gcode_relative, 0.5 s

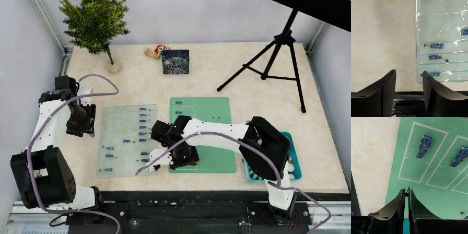R 169 -22 40, -8 -2 -100, 96 26 -8, 5. L 258 352 112, 24 -1 -97, -1 -100 1, 40. Camera -155 16 959, 49 2 -87, 0 -100 -2

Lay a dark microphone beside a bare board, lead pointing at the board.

T1 G91 G1 X0.4 Y-0.5 Z-21.0 A0.0 B0.2 C0.2 S0.0
T2 G91 G1 X0.0 Y0.0 Z0.0 A0.0 B0.0 C0.0 S39.1
